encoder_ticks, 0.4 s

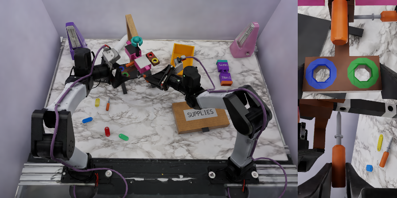R joints 31 108 54 49 -26 73, 374 49 164, 53 84 -9, 15 -20 -97, 13. L joints -2 86 56 4 52 22, 391 163 187, 51 -81 -29, -85 -53 -1, 70. Camera -175 60 936, 50 -1 -87, 0 -100 1
2405,3276,2658,2600,1755,2873,13,2020,3021,2681,2094,2641,2296,70

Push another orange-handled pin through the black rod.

2405,3302,2687,2591,1754,2872,0,2022,3021,2680,2097,2642,2297,58
